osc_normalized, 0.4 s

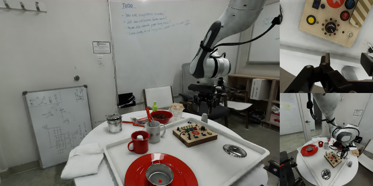R 606 -203 128, 0 2 -100, 98 20 1, 53. Camera 122 488 450, 85 -46 -25, -48 -88 -4

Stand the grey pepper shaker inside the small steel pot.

[0.172, -0.254, -0.006, -0.001, 0.002, 0.000, -0.66]
